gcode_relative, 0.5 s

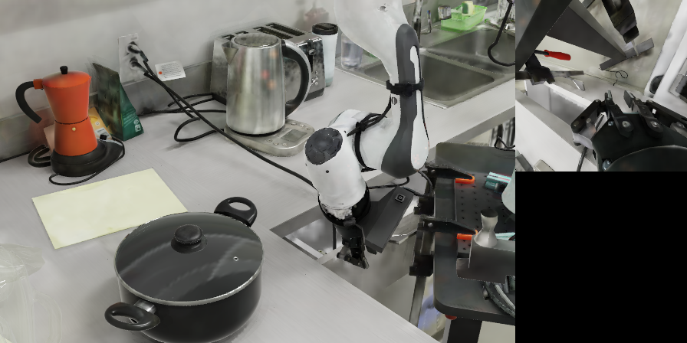R 307 37 -51, -27 -34 -90, 36 83 -43, 34. Camera 276 1111 751, 21 -84 -50, -97 -24 0

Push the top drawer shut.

G91 G1 X0.3 Y-0.1 Z0.1 A0.0 B0.0 C0.0 S33.7
